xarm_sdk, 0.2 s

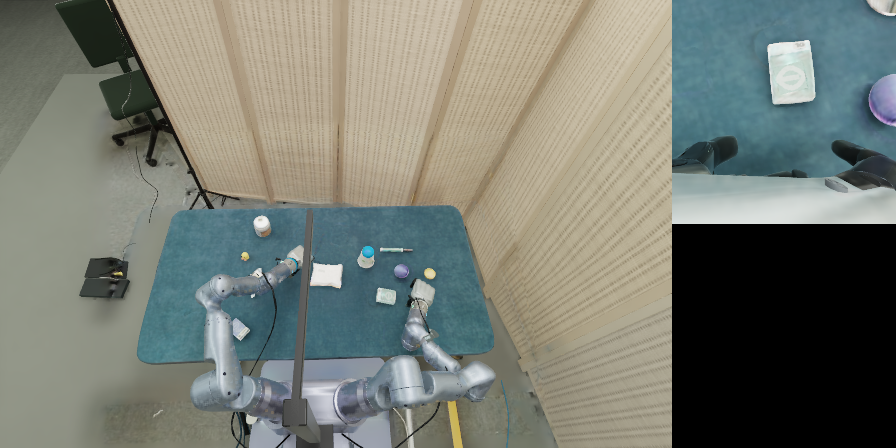R 382 -345 96, 12 40 -91, 96 -30 0, 73, tips -16 89 122, -32 150 129, -32 79 85, -47 75 75, -63 69 70. L 510 87 70, -9 18 -98, 67 -71 -20, 96, tips 5 73 131, 21 157 136, 27 73 101, 42 71 88, 56 65 74. Camera -137 -44 1399, 55 -1 -84, 0 -100 1
right.set_servo_cartesian([382.3, -344.7, 96.0, -179.7, -24.4, 72.7])
right.set_gripper_position(611)
right.move_thumb(-15.6, 88.6, 121.8)
right.move_index(-31.6, 149.6, 129.3)
right.move_middle(-32.2, 78.6, 85.4)
right.move_ring(-47.0, 75.2, 74.5)
right.move_little(-63.2, 69.1, 70.2)
left.set_servo_cartesian([510.1, 87.4, 69.6, -168.7, -3.3, 42.7])
left.set_gripper_position(782)
left.move_thumb(5.5, 73.1, 131.4)
left.move_index(20.5, 156.8, 135.9)
left.move_middle(27.1, 73.2, 101.4)
left.move_ring(42.0, 71.2, 87.9)
left.move_little(56.2, 64.7, 74.1)

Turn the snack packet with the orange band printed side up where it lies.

right.set_servo_cartesian([382.4, -344.7, 96.0, -179.8, -24.4, 72.7])
right.set_gripper_position(671)
right.move_thumb(-15.4, 89.3, 121.3)
right.move_index(-31.6, 148.7, 129.5)
left.set_servo_cartesian([520.3, 73.9, 70.6, -168.1, -2.6, 41.8])
left.set_gripper_position(834)
left.move_thumb(5.4, 73.3, 131.3)
left.move_index(20.5, 156.6, 135.9)
